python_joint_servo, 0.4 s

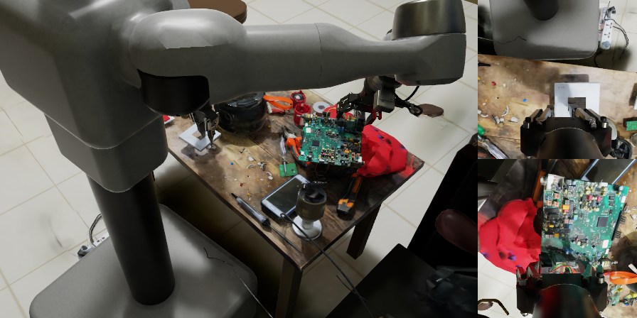R joints 31 45 -97 73 -87 37 19, 567 -244 123, 16 31 -94, -56 81 17, 74. L joints 150 69 -73 -110 19 7 43, 319 64 53, 8 -4 -100, 2 100 -4, 27. Camera -325 -591 947, 52 44 -73, 64 -77 0
right.servo_j([0.533, 0.782, -1.693, 1.266, -1.525, 0.637, 0.339])
right.gripper.move(0.074)
left.servo_j([2.616, 1.206, -1.270, -1.922, 0.335, 0.127, 0.757])
left.gripper.move(0.027)

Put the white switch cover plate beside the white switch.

right.servo_j([0.557, 0.738, -1.742, 1.628, -1.363, 0.572, 0.018])
right.gripper.move(0.033)
left.servo_j([2.603, 1.090, -1.100, -1.928, 0.560, 0.014, 0.616])
left.gripper.move(0.000)
